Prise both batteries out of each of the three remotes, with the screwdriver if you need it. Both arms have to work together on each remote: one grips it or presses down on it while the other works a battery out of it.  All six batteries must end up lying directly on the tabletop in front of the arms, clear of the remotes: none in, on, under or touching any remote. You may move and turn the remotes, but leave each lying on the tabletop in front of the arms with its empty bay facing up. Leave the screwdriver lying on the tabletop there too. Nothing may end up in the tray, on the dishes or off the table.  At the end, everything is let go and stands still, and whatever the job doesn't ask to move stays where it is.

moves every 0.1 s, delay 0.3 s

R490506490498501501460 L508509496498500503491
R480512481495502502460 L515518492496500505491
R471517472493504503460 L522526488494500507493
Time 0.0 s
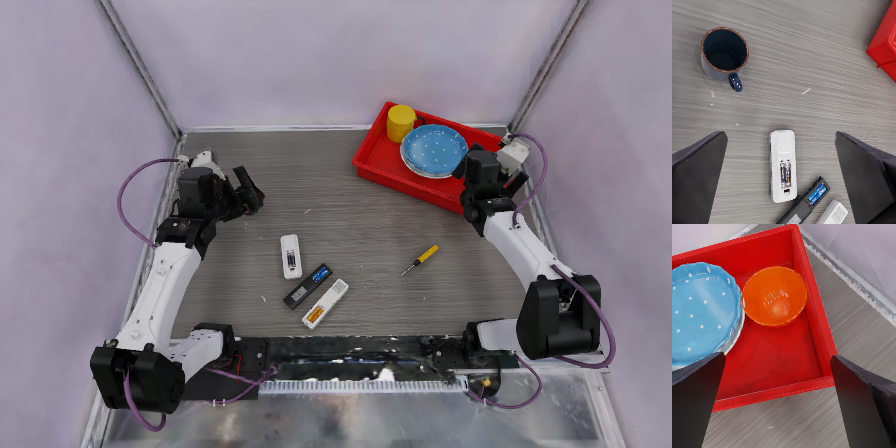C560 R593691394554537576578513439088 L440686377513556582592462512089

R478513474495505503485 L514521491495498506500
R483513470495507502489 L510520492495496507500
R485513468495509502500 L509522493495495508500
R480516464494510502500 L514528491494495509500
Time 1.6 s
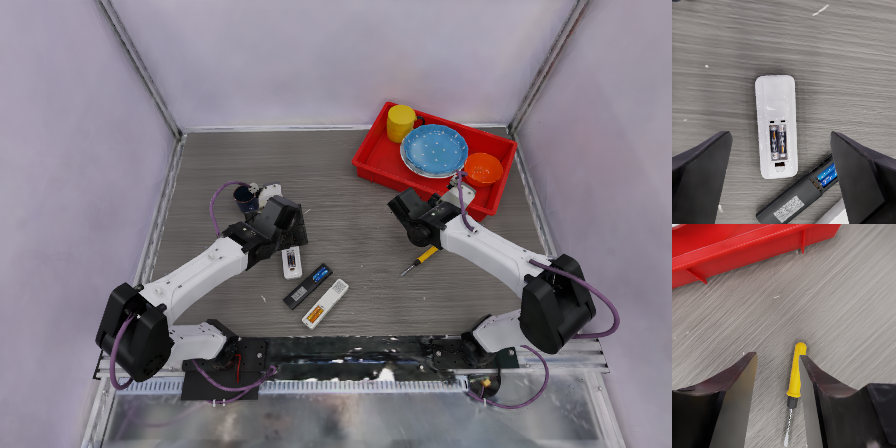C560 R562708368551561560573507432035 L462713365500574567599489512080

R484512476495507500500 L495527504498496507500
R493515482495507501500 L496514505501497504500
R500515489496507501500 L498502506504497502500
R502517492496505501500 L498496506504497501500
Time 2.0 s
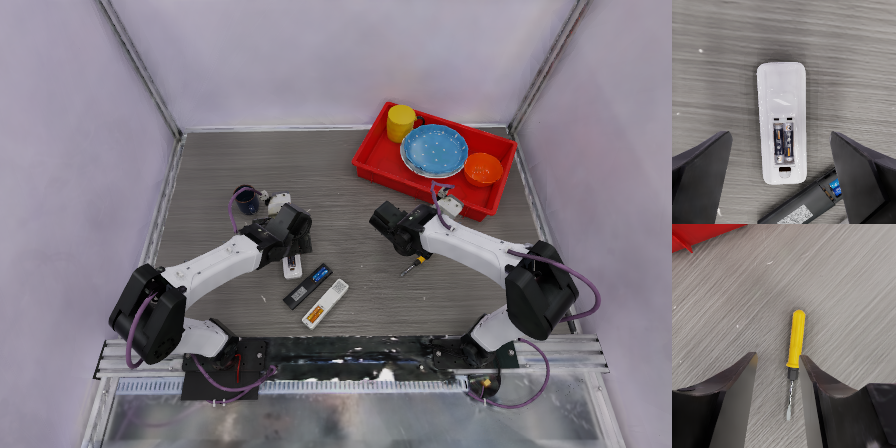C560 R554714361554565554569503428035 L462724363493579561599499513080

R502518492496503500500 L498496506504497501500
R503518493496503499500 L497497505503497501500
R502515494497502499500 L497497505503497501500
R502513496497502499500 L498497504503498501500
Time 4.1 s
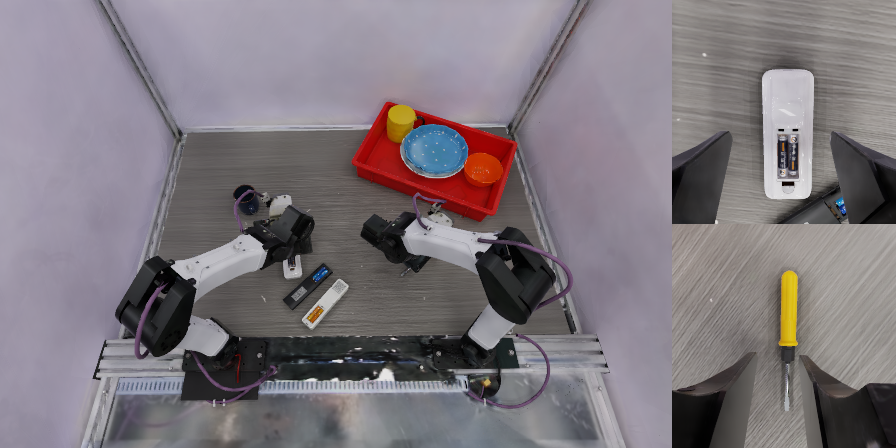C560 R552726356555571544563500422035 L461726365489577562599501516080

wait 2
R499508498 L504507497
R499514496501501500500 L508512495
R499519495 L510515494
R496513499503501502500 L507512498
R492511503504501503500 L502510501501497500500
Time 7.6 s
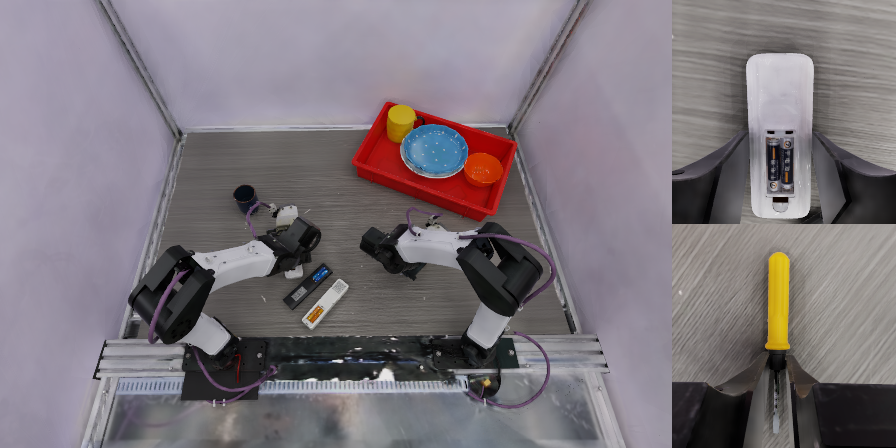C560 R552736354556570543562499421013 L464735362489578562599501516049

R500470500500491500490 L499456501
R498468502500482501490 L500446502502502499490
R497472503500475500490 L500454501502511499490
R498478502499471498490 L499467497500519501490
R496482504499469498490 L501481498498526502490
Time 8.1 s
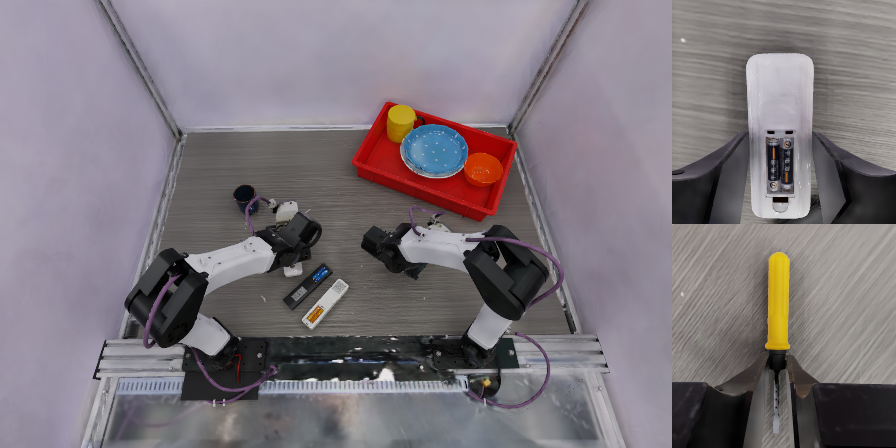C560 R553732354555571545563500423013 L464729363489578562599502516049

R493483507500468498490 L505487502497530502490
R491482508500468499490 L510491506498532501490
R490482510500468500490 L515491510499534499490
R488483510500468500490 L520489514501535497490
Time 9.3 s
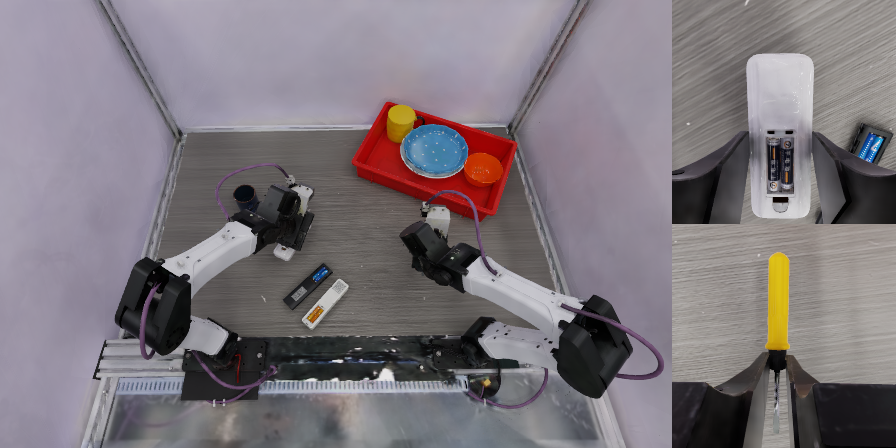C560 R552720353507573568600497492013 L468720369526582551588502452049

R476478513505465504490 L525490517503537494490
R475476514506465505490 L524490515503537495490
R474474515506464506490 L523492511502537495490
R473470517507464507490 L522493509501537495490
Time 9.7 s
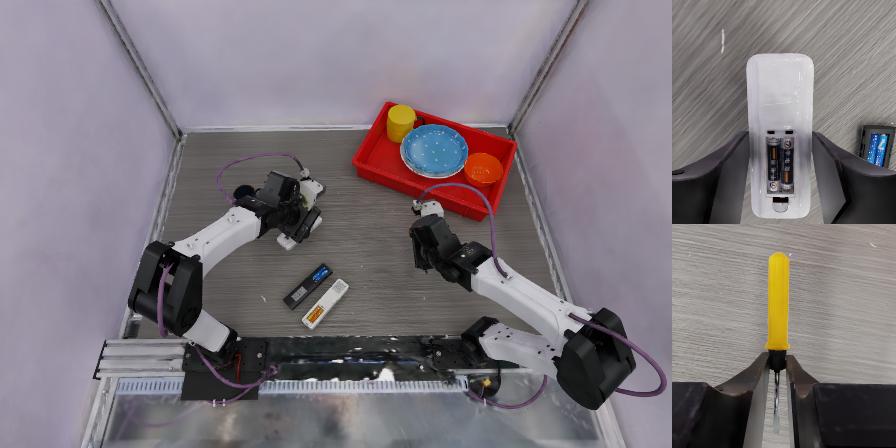C560 R549718353489576564598497520013 L474720375541581542571501429049

R472467518508464507490 L521493508500537494490
R472468516508464507490 L520493507500536494490
R473470514507464506490 L519493505500536494490
R479475511506472505490 L519493503499536494490
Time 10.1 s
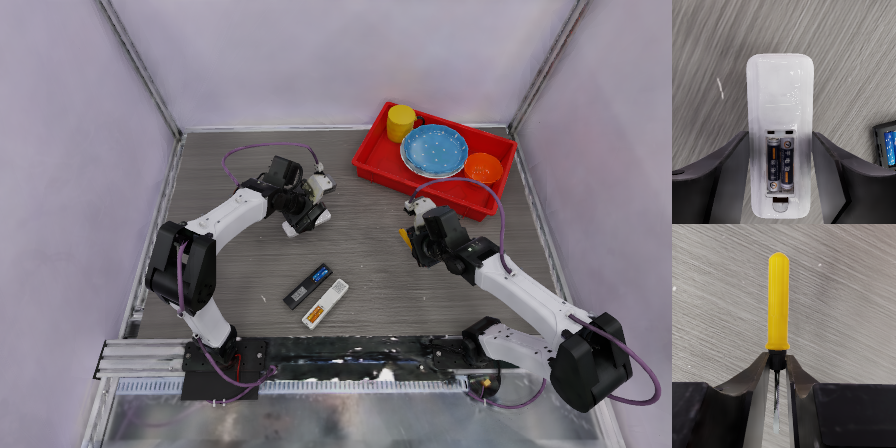C560 R547717354471577556589499547013 L479720381552581528547501412049

R483478509506480505490 L519493502498536493490
R487482506506487505490 L518494502497536493490
R489482507506492505490 L517495500497535493490
R491482509506494505490 L515495497496535493490
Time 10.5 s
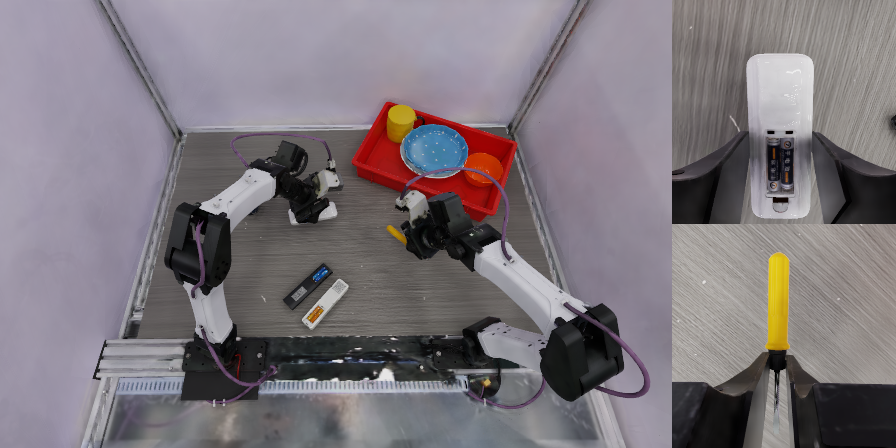C560 R542713357457576548575500566013 L482720386557581515524501403049

R491482510506495505490 L514495494495535493490
R492483510505497505490 L513496492494535493490
R494487508504498504490 L511498489493534493490
R496493505503499503490 L509510485493525493490
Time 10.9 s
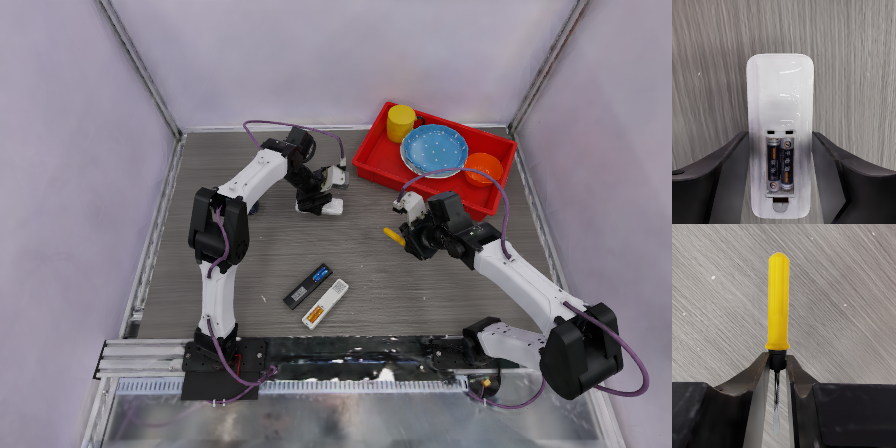C560 R541713356452576545569501573013 L487721392558582496491502400049

R498497504 L508517481492517493490
R499498503 L507519479492510493490
R500499502 L509511483493506492490
L509513485493504492490
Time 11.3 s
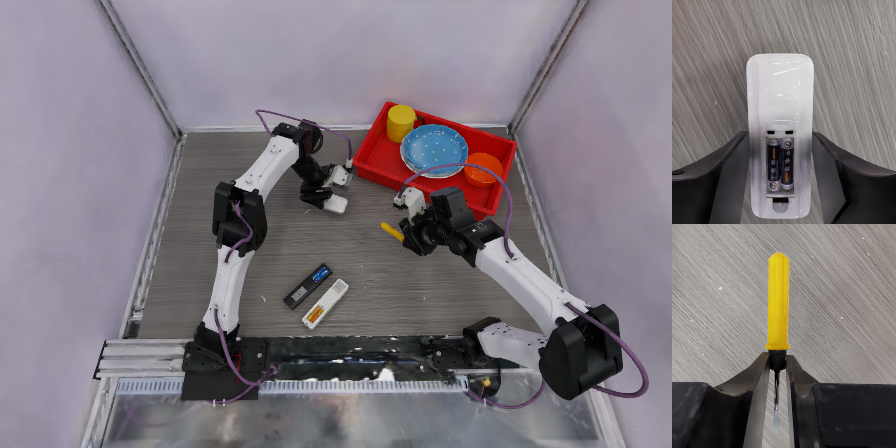C560 R539709357449573545567501574013 L490723397554582483466503406049

L510513488494503492490
L510513489494503492490
L511513489494503492490
R501501499 L511511489495502492490
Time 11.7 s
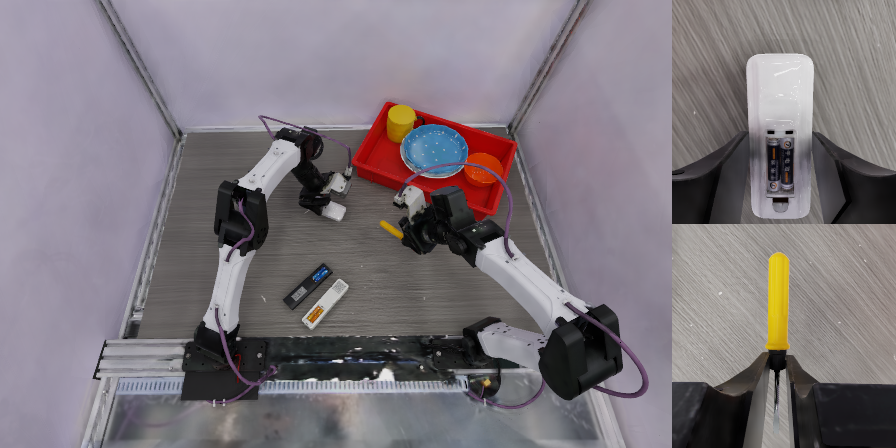C560 R539709358448572546567500575013 L489729394552582477460500408049

R501502499 L510510488495502491490
R501502499 L510509488495502491490
R501502499 L510505490495502491490
R501502499 L510503490496502492490
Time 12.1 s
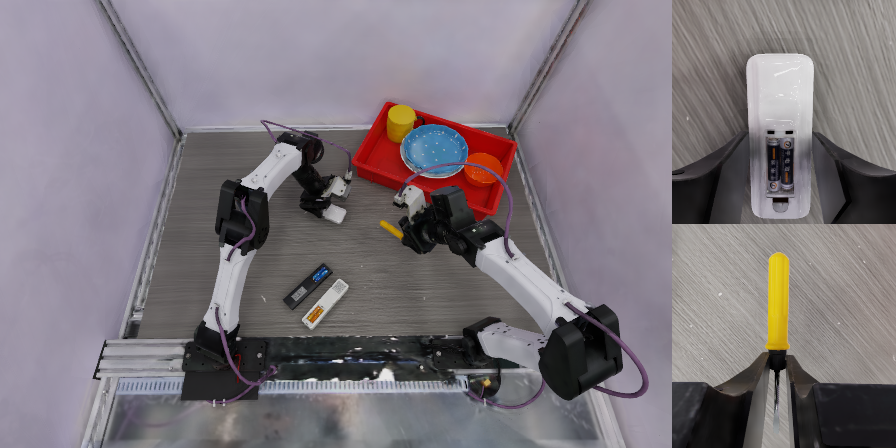C560 R539709358448571546567500575013 L489732394552582477460499408049

R501502499 L508502489495502493490
R501502499 L508502489495502493490
R501502499 L507502489495502494490
R501502499 L507502488495502494490
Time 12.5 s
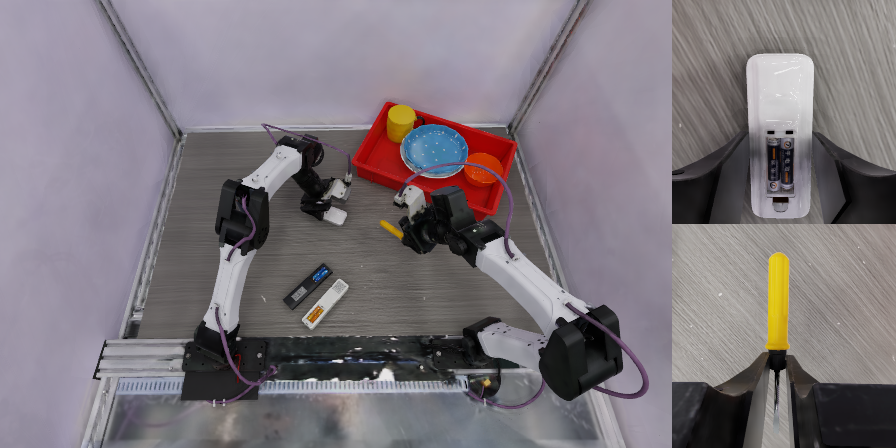C560 R539708358448571547567500575013 L490735394553581476460499408049

L507501488495502494490
L506501489495502495490
L504500492496501496490
L502500493497501498490
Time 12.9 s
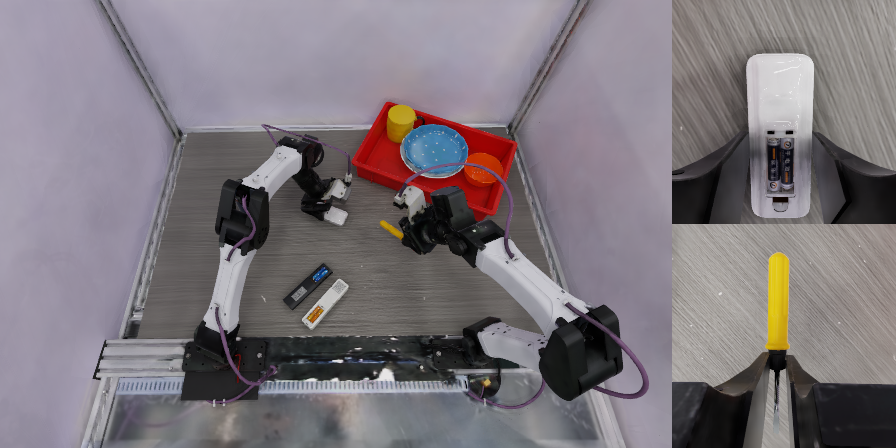C560 R539709358448571546567500575013 L490735394555580476460500408049

L502499494497500498490
L501500495
L500500496
L499500496
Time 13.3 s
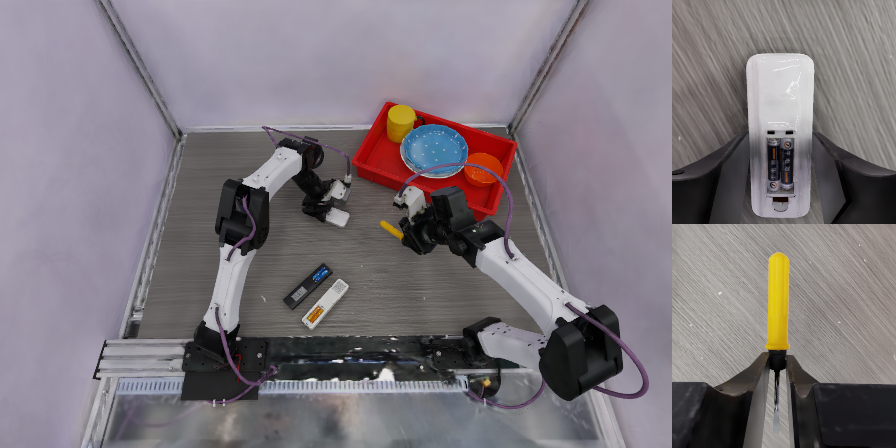C560 R539709358448572546567500575013 L491735393557578474458500409049

L499500497
L499500497
L499500497498500501518
L499500497499500501518
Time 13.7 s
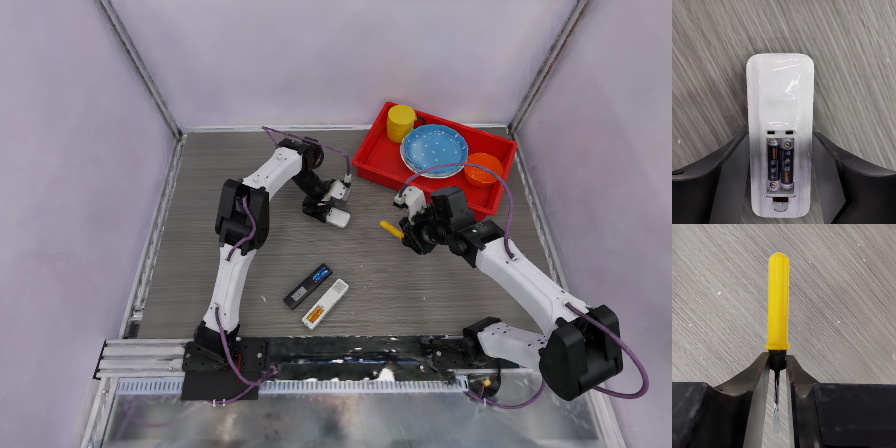C560 R539709358448572547567500574013 L492735392558577473458500409049

L499500498499500501516
L500500503
L501498506
L501497506
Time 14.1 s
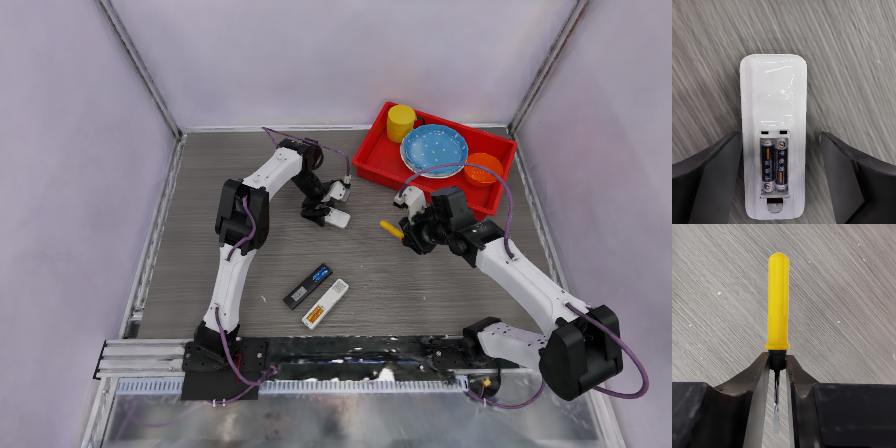C560 R539709358448572547567500574013 L491736390557577471458497409064

L501498506
L501483506
L501468506
L501455505
L501454500498497498500
L500458493493494497500
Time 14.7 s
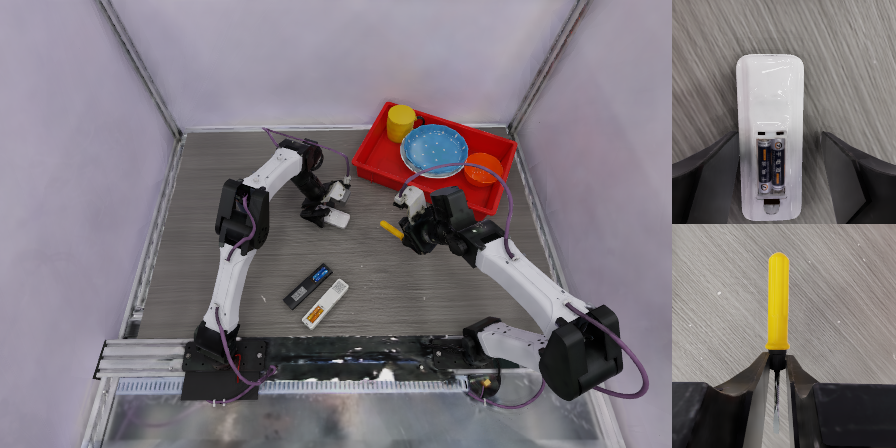C560 R539709358448572547567500574013 L491734390557577471458497409065

L500470488486489494500
L501477487482484491500
L501482488480481488500
L501482490480479487500
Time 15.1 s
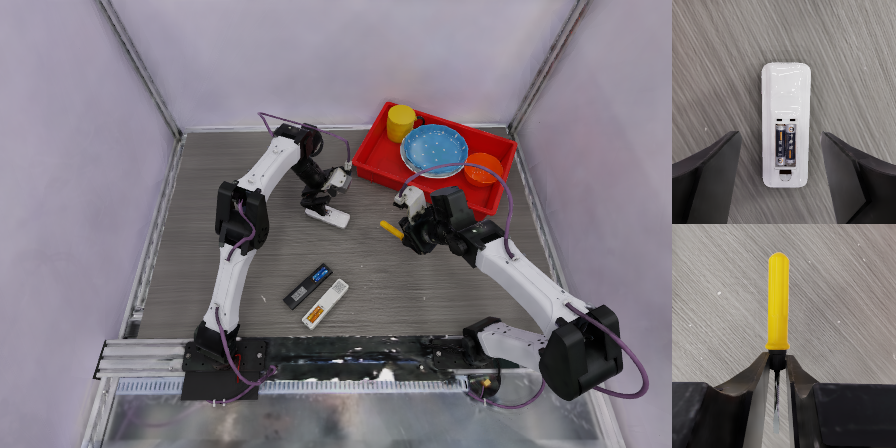C560 R539709358448572547567500574013 L493722392560575473460499409065

L503477493483478485500
L507468497486478484500
L510463499488477483500
L511463502489478482500
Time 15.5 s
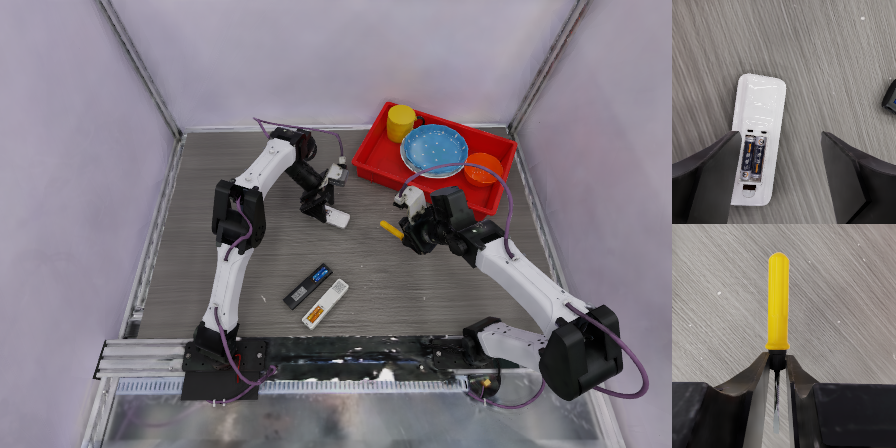C560 R539709358448572547567500574013 L492723387569565467474479406065

L510467502488478482500
L509468504488478482500
L508469505488478483500
L508467506488478483500
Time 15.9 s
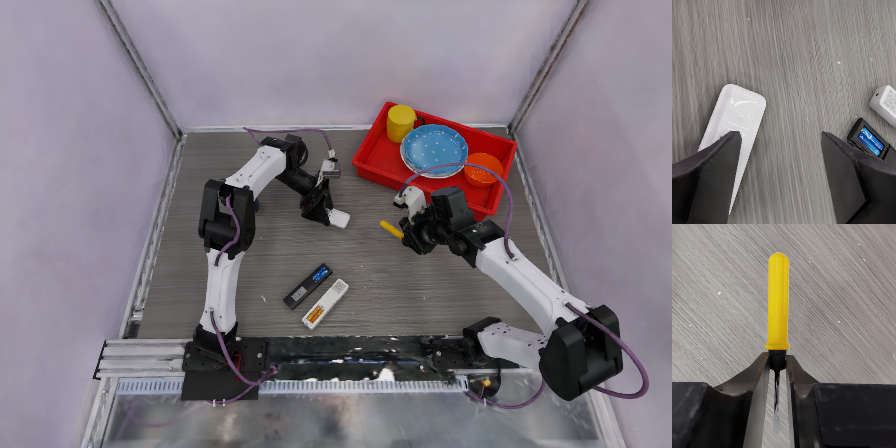C560 R539709358448572547567500574013 L494719383581551472491463407065

L509466508489478482500
L509465509490478482500
L508465511491478482500
L507464513491479482500
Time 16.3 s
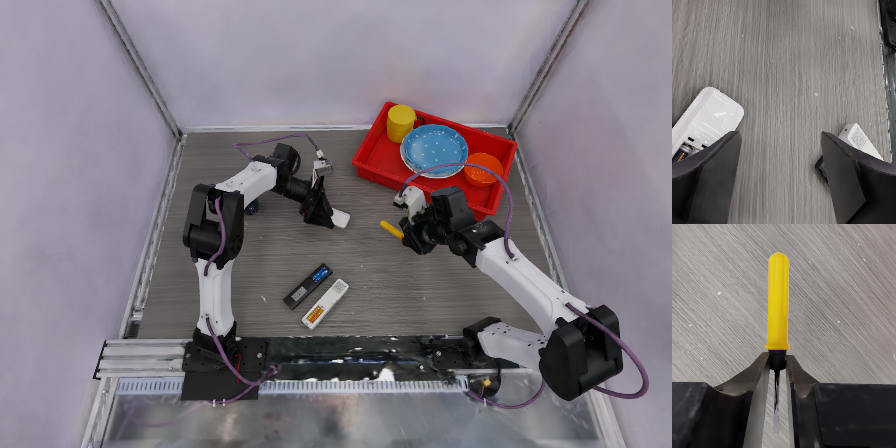C560 R539709358448572547567500574013 L495717379591538482507446416065

L506463514492478482500
L505463513492478482500
L504462512492477482500
L504462515493475483500
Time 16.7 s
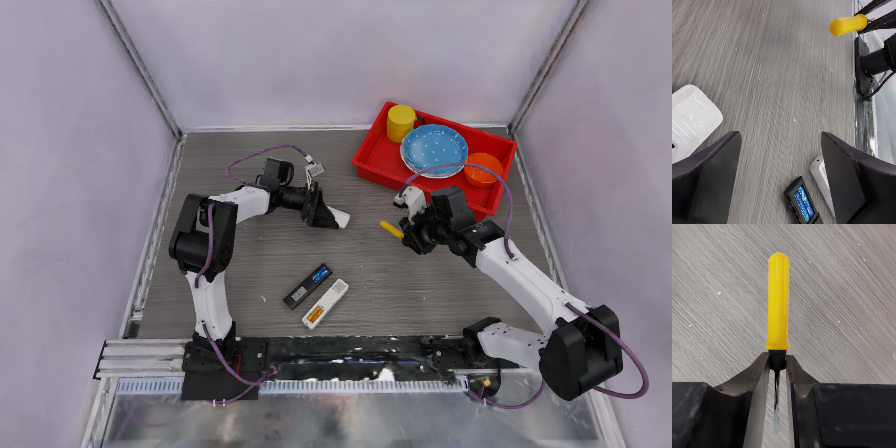C560 R539709358448572547567500574013 L497716377596526496516430431065

R491500508 L504462516494474483500
R483500516 L504462515494474483500
R475500524 L504464513494474483495
R468495531 L505465511493474483495
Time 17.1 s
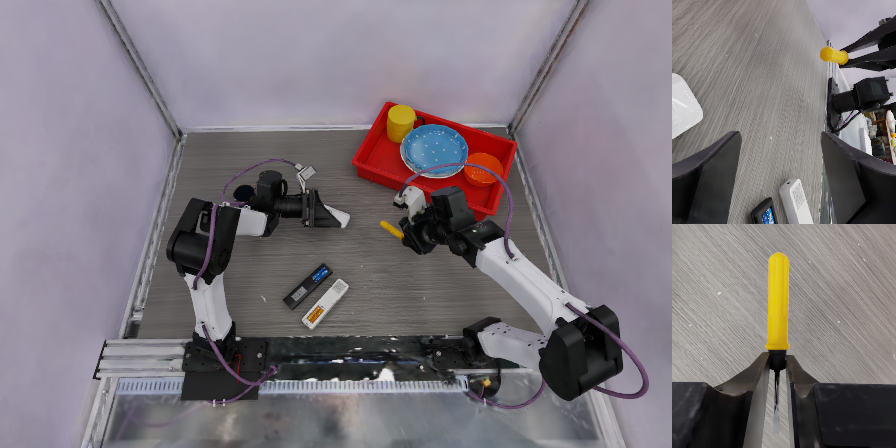C560 R539709358448572547567500574013 L498715376598516510519416450065

R466489535505501502490 L505470511493473483500
R466486537506501503490 L504473513493473483500
R466487537506501503490 L501476516493472483500
R466489537505501502490 L499480519492472483500
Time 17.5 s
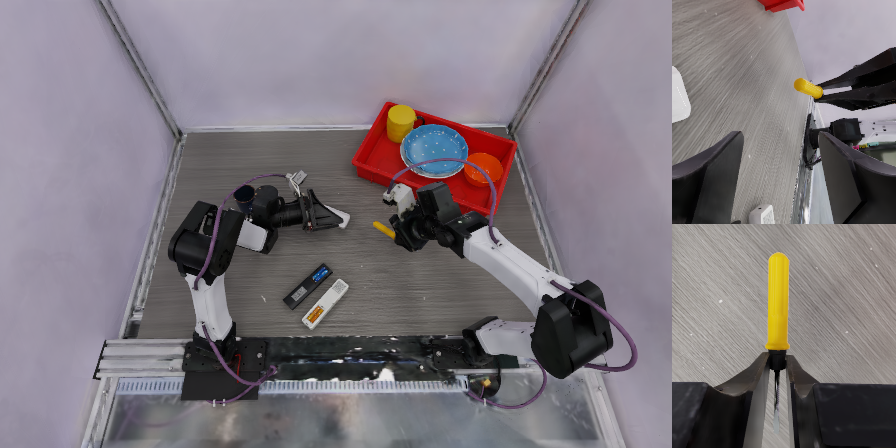C560 R534712362450575542567502575013 L499713376595511528520407469061

R474490528505501502490 L497481518496477486500
R476491526505501502490 L496486518496478487500
R478491523504501502490 L495487517496479487500
R477490525504501502490 L495488515496480488500
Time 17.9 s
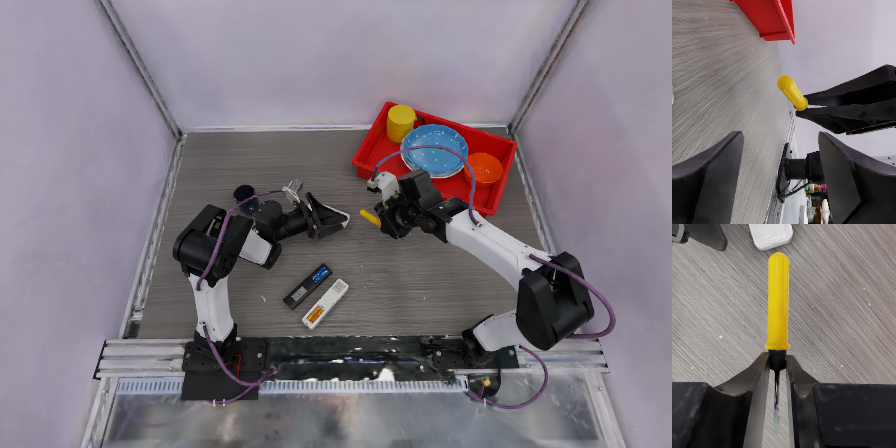C560 R526711370450575543567502574013 L501713376589507544515402486061

R480491520504500502490 L494487512499484490500
R483492517504500502490 L493485512500485490500
R484492516504500502490 L493484512502485491500
R483492517504500502490 L494486510501486491500
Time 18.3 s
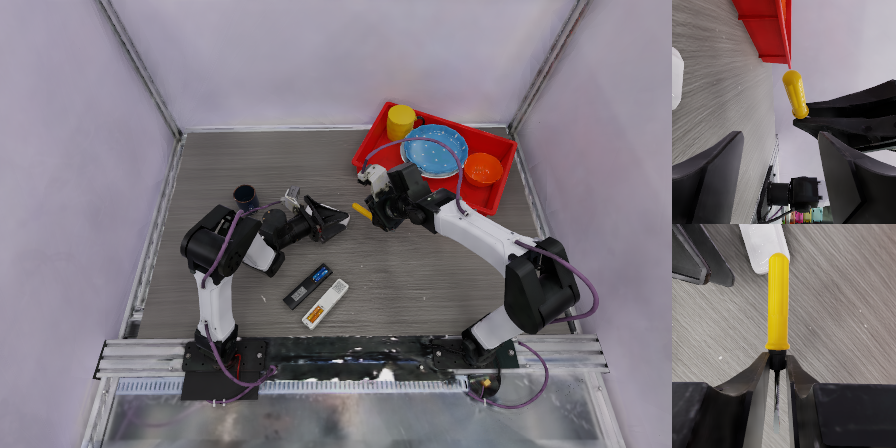C560 R521711375450575544567502574013 L501715378583508555510401499061

R483492516504500502490 L495487509501487492500
R484493515504500502490 L494486509502488492500
R484492516504500502490 L494485510502488492500
R484492516504500502490 L494486509502488492500
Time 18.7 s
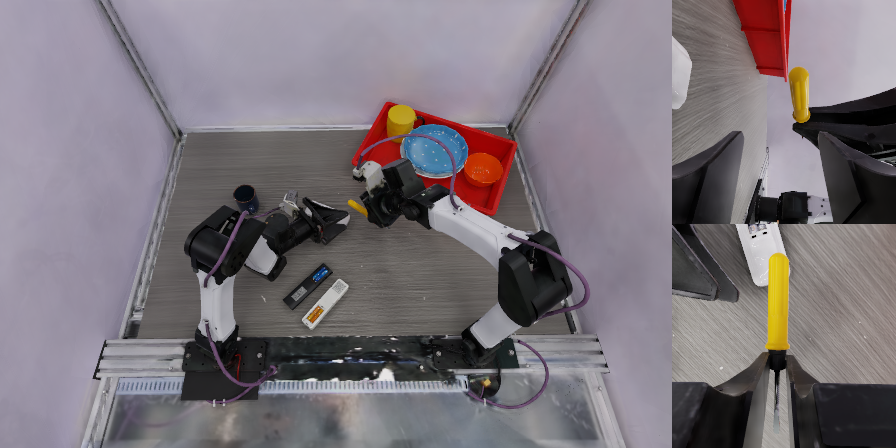C560 R518711377450575544567502574013 L501715379579508561506400505061

R486492514504500502490 L494485508504490493500
R489493511504500502490 L493484507505491494500
R490493509504500502490 L493483507506492495500
R491493509504500502490 L493482506506493495500
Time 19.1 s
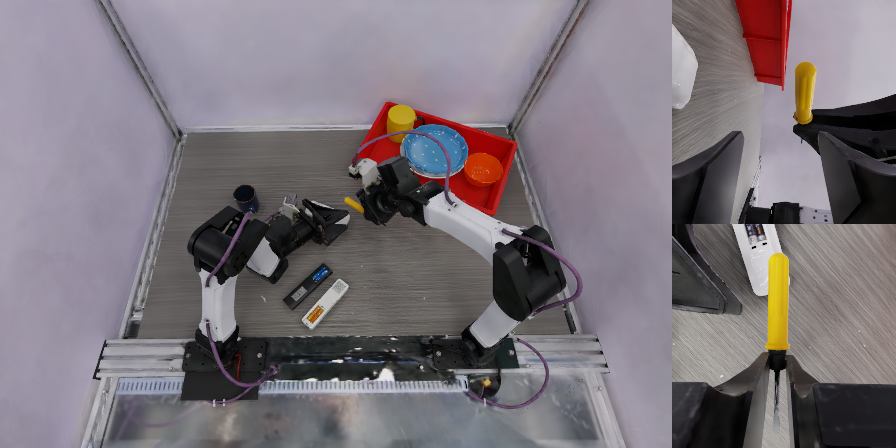C560 R516711379450574544567502574013 L502716379576509565504401509061

R491492509504500502490 L494482506507493495500
R491493509504499502490 L495483505507495496500
R492493508503499502490 L497484504506496496500
R494495506 L498487502505498497500
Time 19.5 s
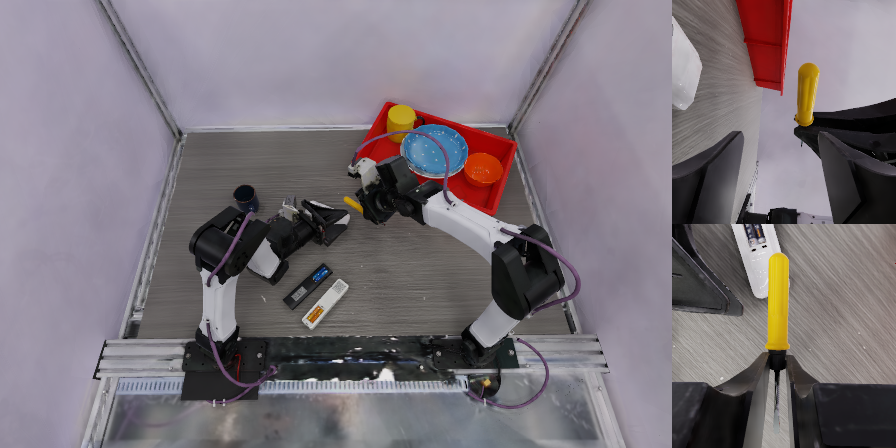C560 R516711380450574544567502574013 L501717380573509567502401511061

R497498503 L499491501503499498500
L500495499
L500497499
hold
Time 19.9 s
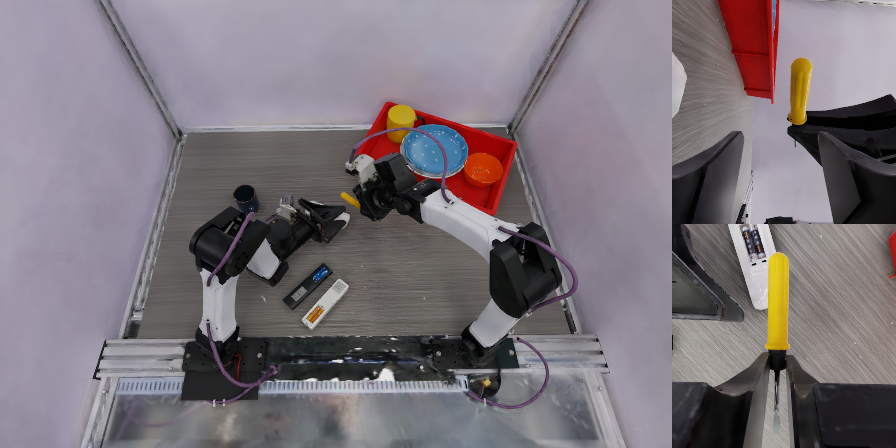C560 R514709382448572546567501574013 L500713381570503571498400506061

hold
hold
hold
L507500505
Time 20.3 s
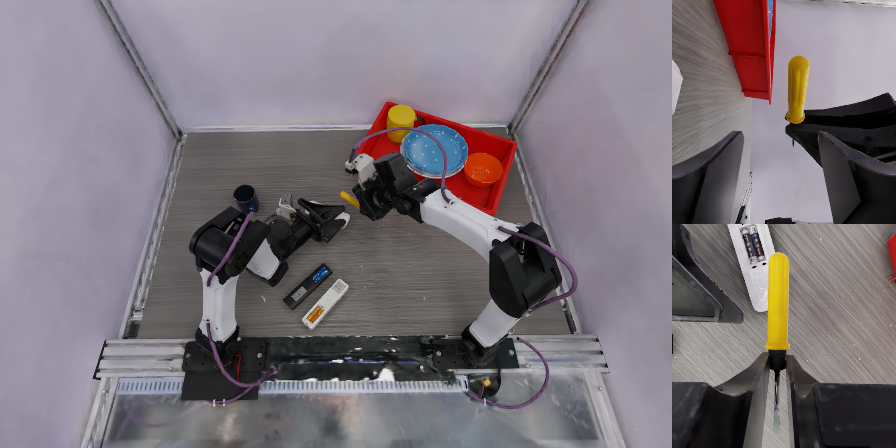C560 R513709382448572546567501574013 L500713381570502571498400505061

L514502511
L520500516499501499500
L523501521
L516508518496500501500
L513512517495499502500
L511512515494499502500
L512510515495499502500
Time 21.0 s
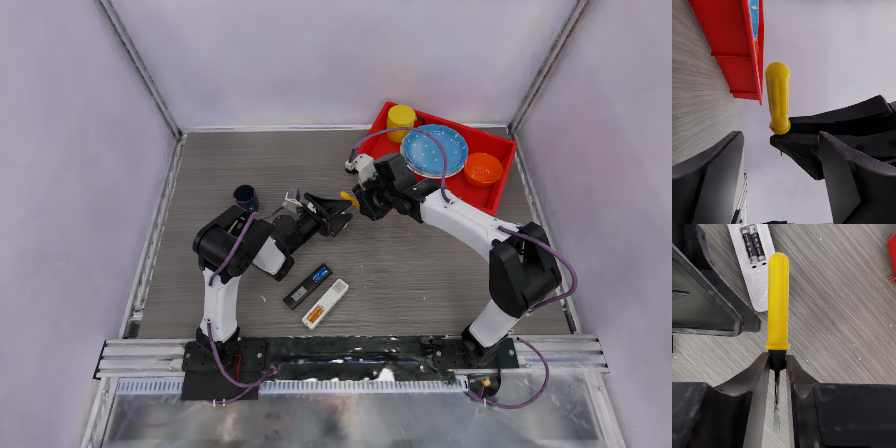C560 R513709382448572546567501574013 L504709384572498570495400502061

L512509514495499502500
L509510513495499502500
L506509511495499502500
L504507509496499502500
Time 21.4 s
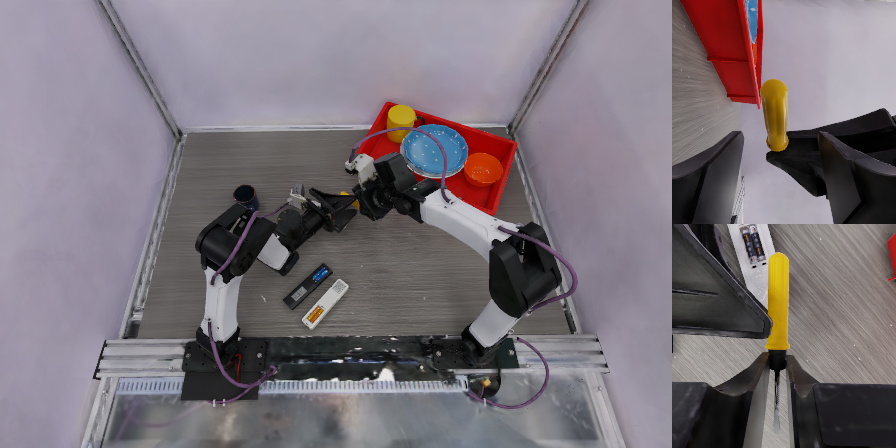C560 R513709382448572546567501574013 L508708387572498569495400503061

L503505507496499502469
L503501507497499502470
L503500507498499501460
L503497507499499501468
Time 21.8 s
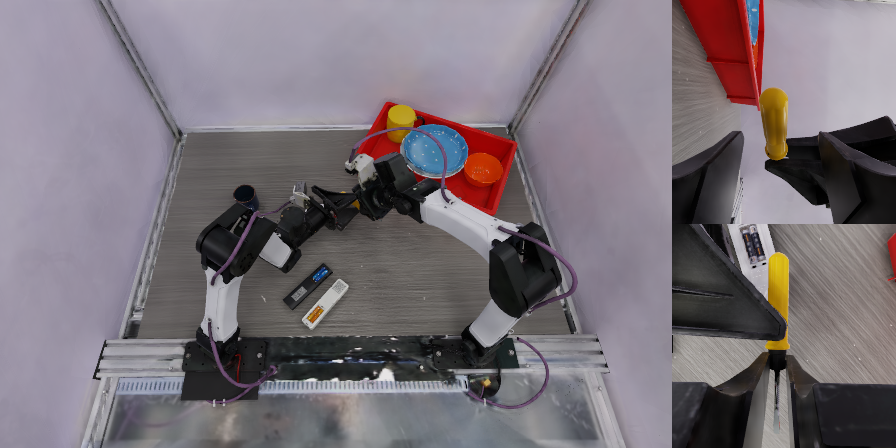C560 R513709382448572546567501574013 L509709388572500569495400505057

L503495507500499500474
L502496507500499500487
L502496507500499500487
L502496507500499500487
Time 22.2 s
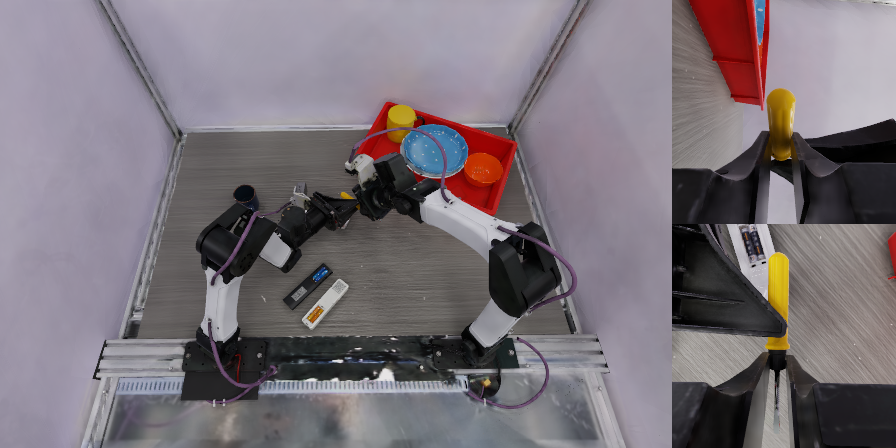C560 R514710382449572546567500574013 L509710388572502569496400507015

L502496506
L501496506
R498499499 L500496505
R498499498 L500496504
R497499497 L500496502
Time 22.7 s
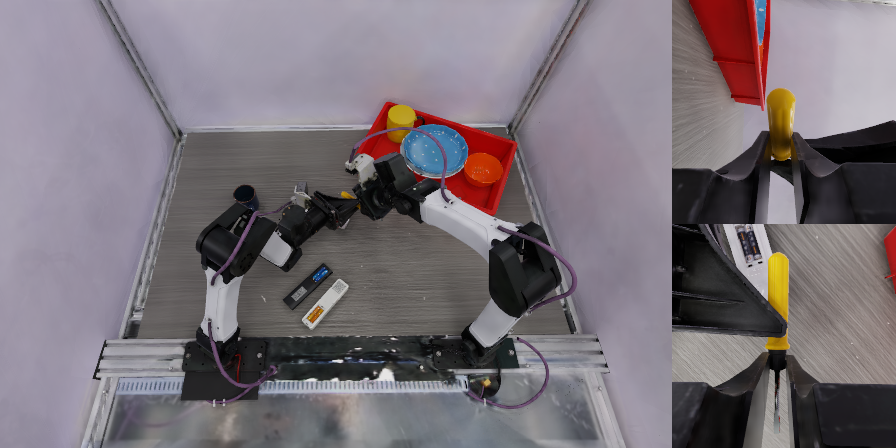C560 R514710382450572547568499573013 L510710389572503569497400507015

R497499497 L500497501
R497500497 L499497502
R497500497 L498497502
R497500497 L499497502
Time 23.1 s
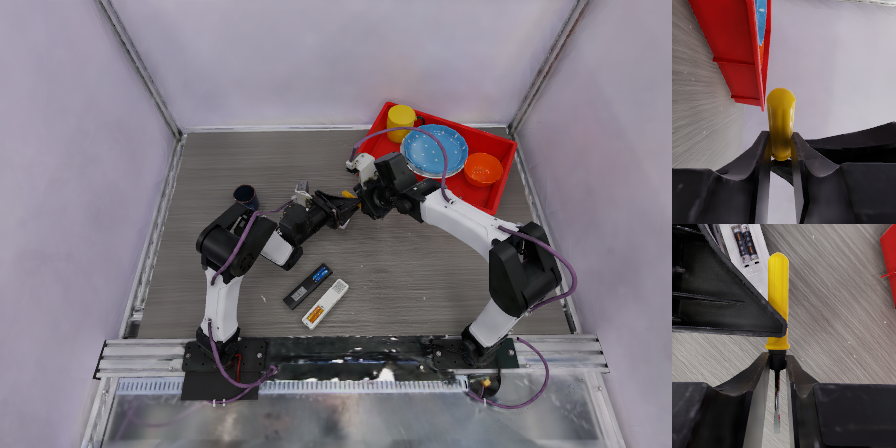C560 R515709383450572548568499573013 L510710389572503569497400508015

R497500497 L499497501
R497500497 L500497501
R497500497 L499497501
R497500497 L499498501
R497500497 L499498501
R497500497 L499498501
R497500497 L499498501
R498500497 L500498501
R498500497
R498501497
R498501497
R498501497499499501523
R498501497499499501523
R498501497499499501521
R504502501501503498500 L500500498
R505502502501503498500 L501500498
R505502502501503498500 L501500498
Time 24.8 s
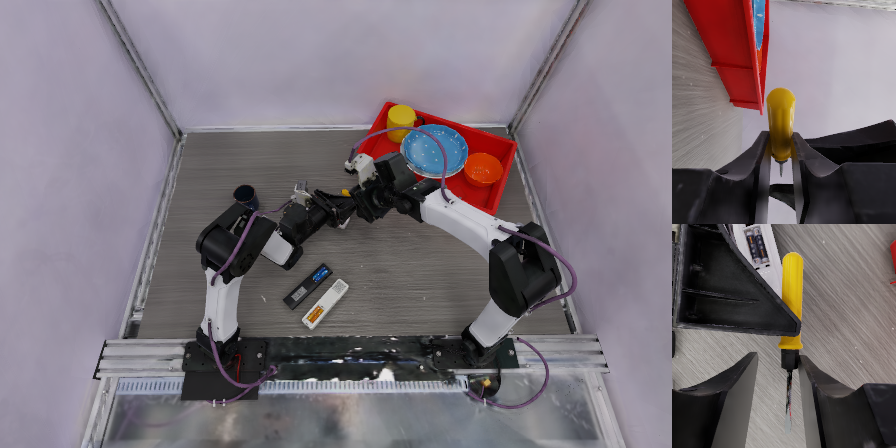C560 R513709382447571545566501575034 L510709390571502570496400507015

R504502502501503498500 L501500497
R504502502501503498500 L489500507
R504502502501503498500 L478500517
R504502502501503498500 L477500518
R506502502500503498500 L475499518503499507490
R506503501 L479503512505497515490
R511496498501501500539 L484505503507497523490
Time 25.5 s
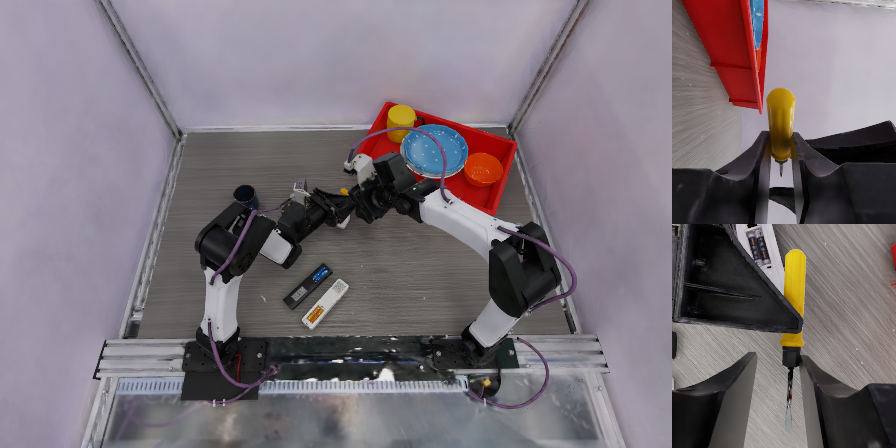C560 R512709382447571546566501575035 L508708392571501570496400506015

R514490494502500502539 L482505502509496527490
R508493497506498507528 L478509503509495529490
R498493504510495512500 L477517503507494531490
R489500513513493516500 L476524502505494533490
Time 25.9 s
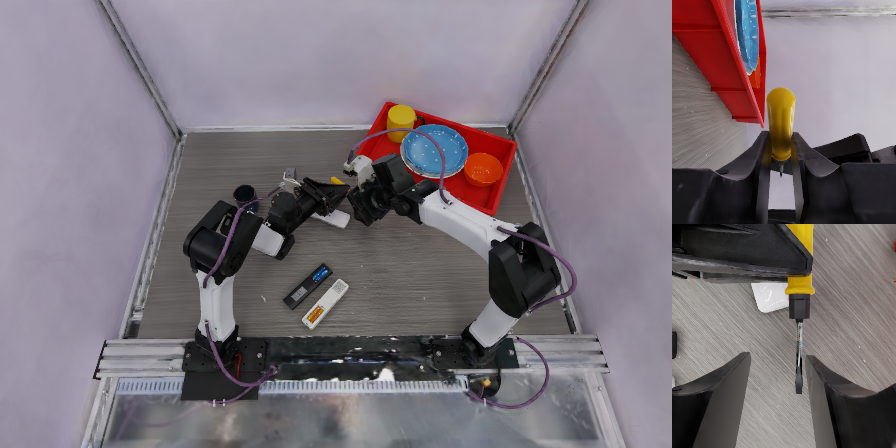C560 R512710381447572545566501575046 L503704396569500573501400500015

R483503521515492519500 L476526501505494533490
R479501525518491521500 L476524501505494533490
R476499528519491522500 L475524501505493533490
R475500528519491521500 L475524501505493533490
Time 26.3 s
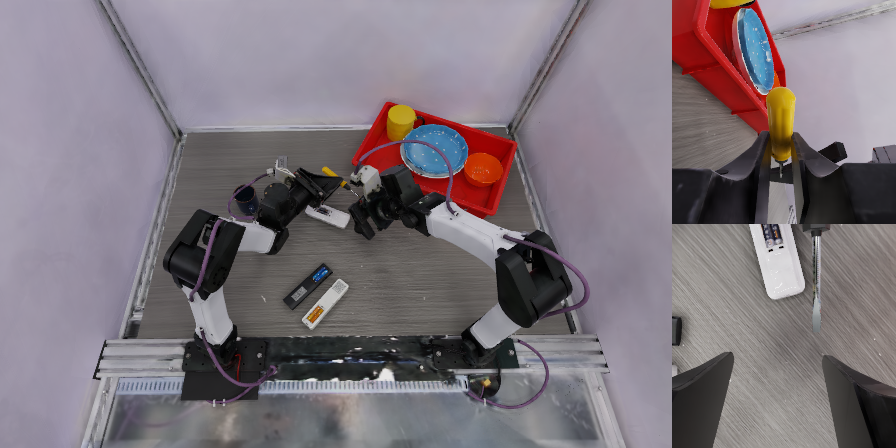C560 R514714376442568544564505577074 L497697399562503578525405484015

R475499527520491521500 L474522501506493533490
R476497526520491522500 L474521501506494532490
R477496525520491523500 L474520501506494532490
R478494525520491523500 L475519501506494532490
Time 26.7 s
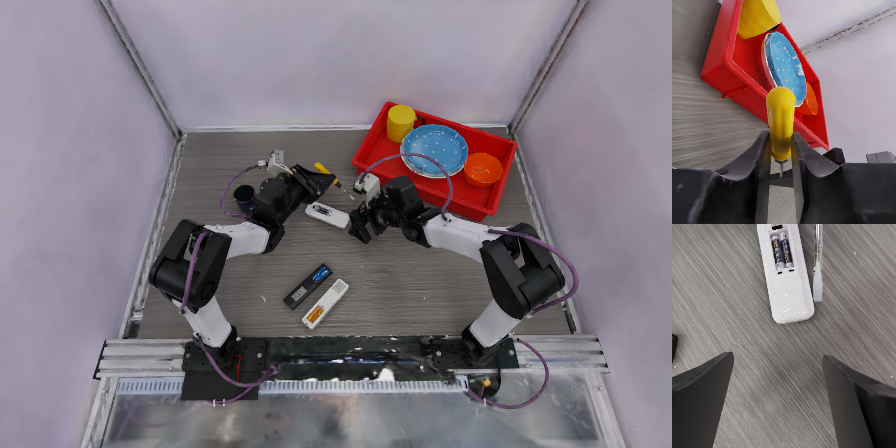C560 R509721379429554545557507582074 L491695400554508584549416476015

R478493524520491523500 L474518502506493532490
R479492522521491523500 L475516502506493532490
R480491521521492523500 L475515502506494532490
R487486517518494518500 L477514501506494532490
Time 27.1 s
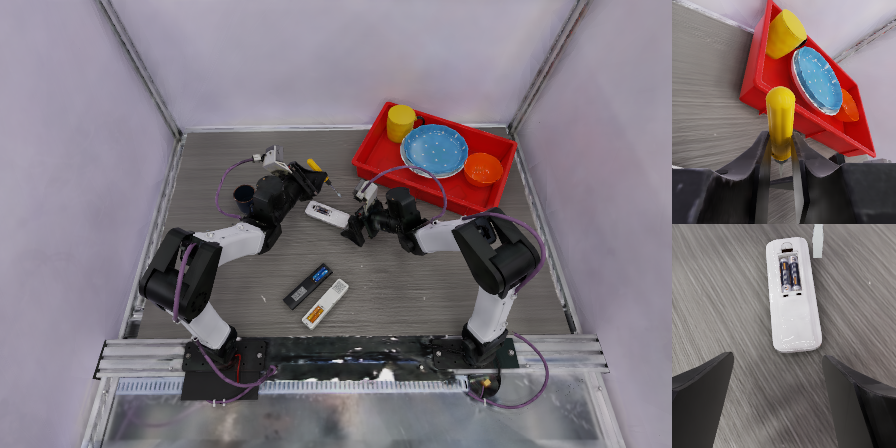C560 R503728382419538544550508586074 L485694402545510589569434472015

R493480513514496513500 L478513501507494532490
R498480510510498509500 L484515499504496525490
R500481510508499506500 L485515499503497524490
R501486511507500505500 L486515499502498522490
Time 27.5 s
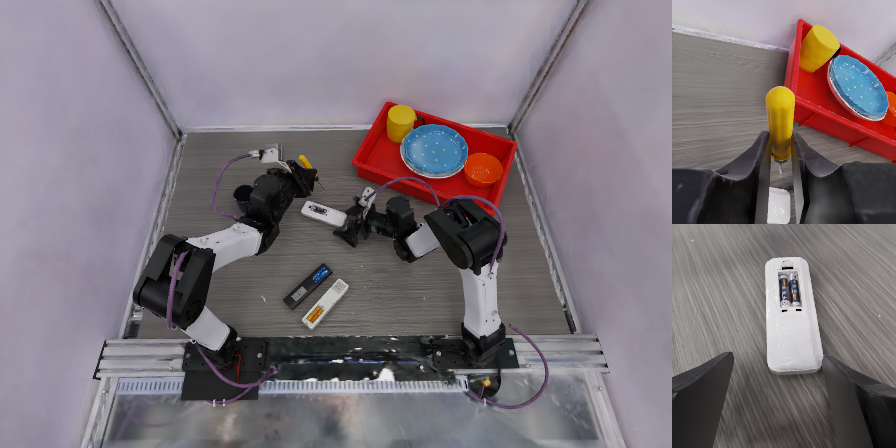C560 R498731386411519541543505590074 L479692404535509593585456472015

R502490510506500503500 L487514498502498521490
R502492510505501503500 L491514497501499517490
R501494508503500502500 L493514497501499515490
R499495505 L493514497501500515490
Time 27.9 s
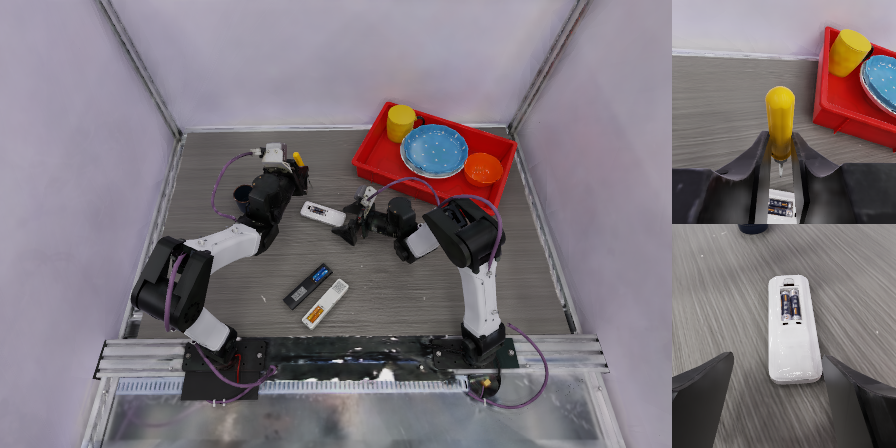C560 R497728386410514541541503591074 L474691405528508596594475475015

R499497502 L493513497501500516490
L493513496502500516490
R500502499 L494514496501500514490
R500502500 L497515495499501511490
